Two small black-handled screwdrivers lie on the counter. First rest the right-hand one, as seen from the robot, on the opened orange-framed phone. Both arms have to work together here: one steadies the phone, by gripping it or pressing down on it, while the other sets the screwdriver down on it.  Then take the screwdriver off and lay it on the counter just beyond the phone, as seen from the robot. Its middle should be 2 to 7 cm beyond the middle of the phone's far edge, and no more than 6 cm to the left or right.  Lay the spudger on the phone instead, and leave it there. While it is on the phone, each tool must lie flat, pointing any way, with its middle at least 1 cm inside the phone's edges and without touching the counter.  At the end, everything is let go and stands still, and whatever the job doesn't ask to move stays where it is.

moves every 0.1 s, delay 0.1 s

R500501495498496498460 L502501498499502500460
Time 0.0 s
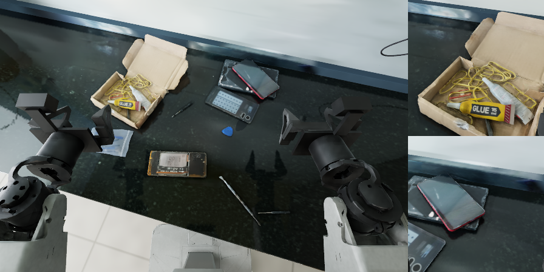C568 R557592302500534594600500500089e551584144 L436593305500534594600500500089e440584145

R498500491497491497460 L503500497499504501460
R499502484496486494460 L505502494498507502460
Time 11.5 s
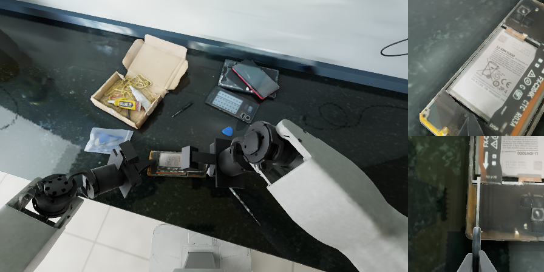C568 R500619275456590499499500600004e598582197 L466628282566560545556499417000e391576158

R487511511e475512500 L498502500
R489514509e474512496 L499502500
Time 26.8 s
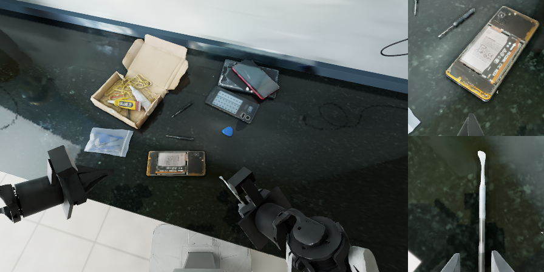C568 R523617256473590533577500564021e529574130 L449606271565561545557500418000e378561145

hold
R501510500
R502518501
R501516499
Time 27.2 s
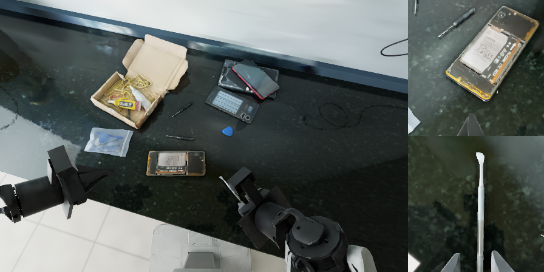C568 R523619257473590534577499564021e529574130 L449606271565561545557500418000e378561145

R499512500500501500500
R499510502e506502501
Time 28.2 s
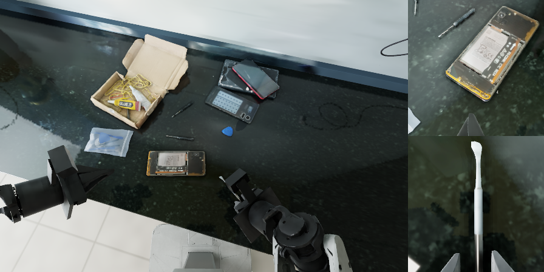C568 R522629258473590534578500562021e529575131 L449606271565561545557500418000e378561145

R500502500
hold
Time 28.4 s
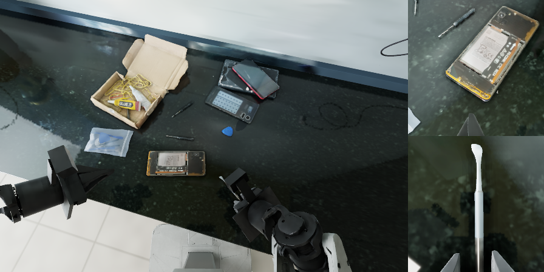C568 R522629258473590534578500562021e530575132 L449606271565561545557500418000e378561145

hold
R500502500
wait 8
R500502500499501500479
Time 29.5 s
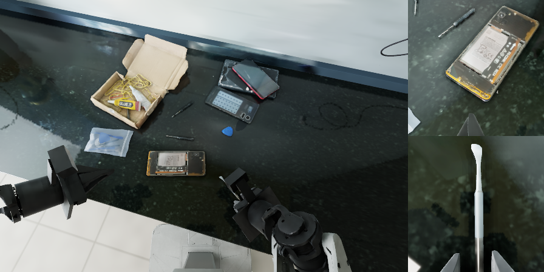C568 R522629258473590534578500562021e530575132 L449606271565561545557500418000e378561145

R500502500499501500479
R503501501501500499491
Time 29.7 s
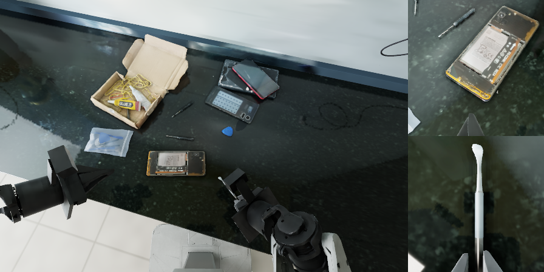C568 R521629258471590533578502562007e530575132 L449606271565561545557500418000e378561145

R504501502
R504501502
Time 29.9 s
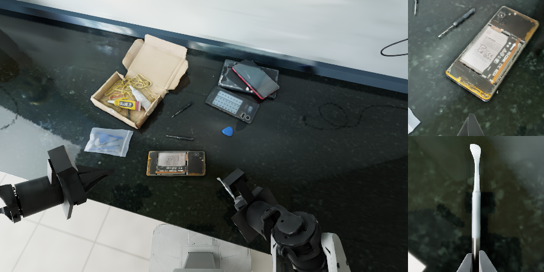C568 R521629258471590533578502562004e530575132 L449606271565561545557500418000e378561145

R503501501
R502495501
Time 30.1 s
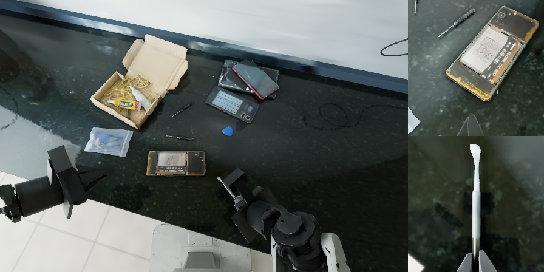C568 R521629258471590533578502562004e530575132 L449606271565561545557500418000e378561145

R502490501
R498478504
R497480503e512504503 Le500500500
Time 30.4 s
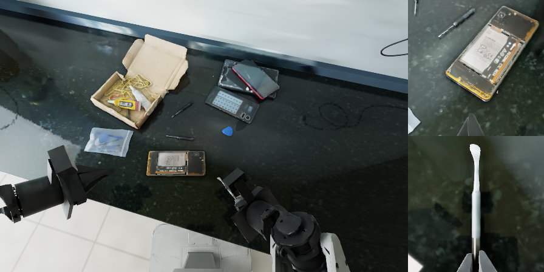C568 R521628258473590533578501562004e531576132 L449606271565561545557500418000e378561145

R496484504e519504502 Le500500500
R496481505
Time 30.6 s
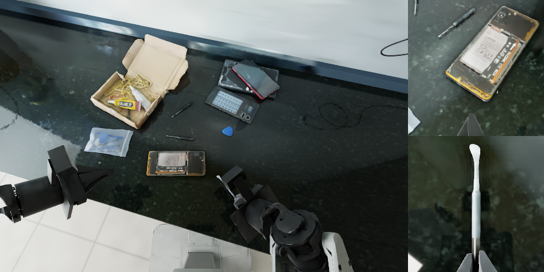C568 R520625259473590533578500562004e533576132 L449606271565561545557500418000e378561145

R498483504
R497485504e495501503
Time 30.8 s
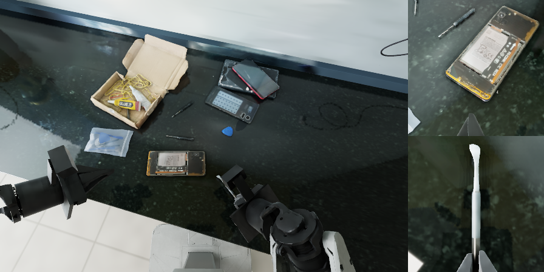C568 R520624259474591533578500562004e536577133 L449606271565561545557500418000e378561145

R499492502e493499500
R498494500
